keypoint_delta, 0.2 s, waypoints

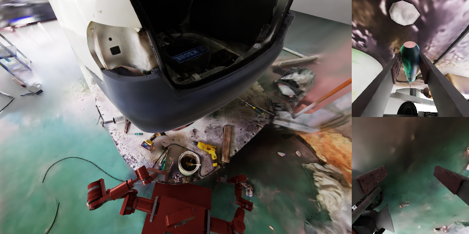R 486 1400 95, -2 100 3, 98 2 -20, 94. L -122 1042 155, 17 92 34, -96 8 25, 29. Base. Head 28 24. Camera 1093, 0 84 55, 100 1 0

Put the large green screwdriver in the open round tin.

R500500500501501499501501499 L487488504546500484490500500 B500500500 E498499
